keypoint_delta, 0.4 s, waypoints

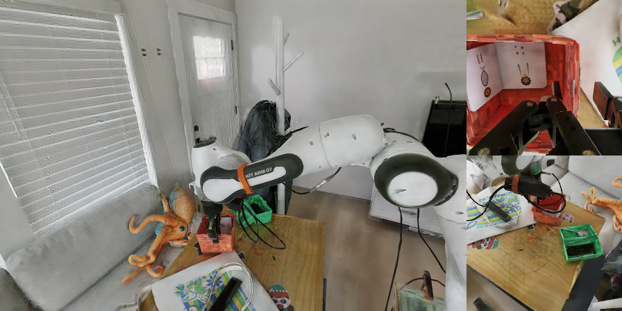R -93 546 625, 2 100 1, -9 1 -100, 39. Camera 635, -2 37 93, 100 6 0

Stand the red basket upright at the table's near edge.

R494503503497501461505500538
